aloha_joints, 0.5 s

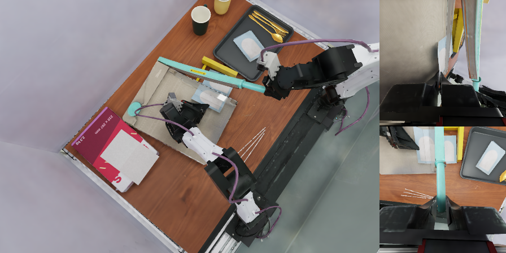R joints 51 85 85 -63 23 35, 242 -81 216, 56 9 -83, 17 -98 2, 22. L joints -12 123 78 -11 52 -41, 403 59 60, 16 -84 -51, 9 -50 86, 1. Camera 268 330 954, 14 -18 -97, -78 -62 0
[-0.217, 2.150, 1.363, -0.185, 0.911, -0.712, 0.01, 0.889, 1.486, 1.486, -1.097, 0.394, 0.613, 0.25]

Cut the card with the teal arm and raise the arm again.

[-0.217, 2.150, 1.363, -0.185, 0.911, -0.712, 0.00, 0.778, 1.814, 2.228, -1.542, 0.290, 0.526, 0.13]
